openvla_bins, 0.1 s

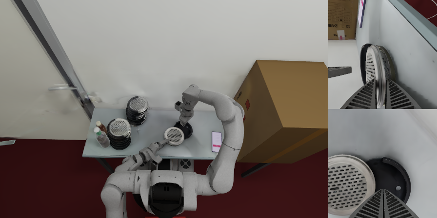R 144 116 1360, -2 53 85, 71 -59 38, 0. L 25 235 1339, 67 -29 68, -33 70 63, 17. Camera 1295, 3 -53 -85

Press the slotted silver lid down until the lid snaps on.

128 128 128 128 128 128 0 127 128 128 129 128 128 0
